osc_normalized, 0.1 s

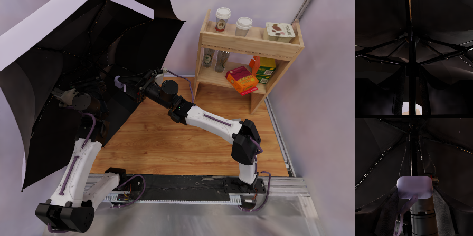R 291 228 424, 45 86 23, 3 25 -97, 48. L 337 341 452, 85 47 23, -18 -16 97, 18. Camera -114 13 855, 51 2 -86, 2 -100 -1

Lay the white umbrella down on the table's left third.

[0.017, 0.028, 0.006, -0.002, -0.006, -0.004, 0.87, 0.000, -0.002, -0.001, 0.000, 0.000, 0.000, 1.00]
